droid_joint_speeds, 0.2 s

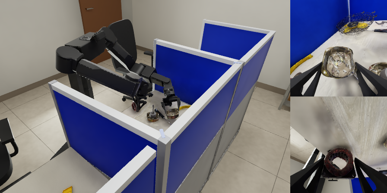R joints -71 -6 116 -86 -100 -48 70, 295 67 43, -20 -21 -96, 72 -69 0, 79. L joints 40 -15 -31 55 3 -52 0, 561 26 90, 37 -84 -39, -93 -29 -23, 83. Camera 732 -1009 912, -27 78 -56, 94 33 0

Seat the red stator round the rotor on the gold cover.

[0.01, -0.01, 0.00, 0.01, -0.01, -0.04, 0.00, 0.21, 0.00, 0.00, 0.00, 0.00, 0.00, 0.00, 0.00, 0.35]
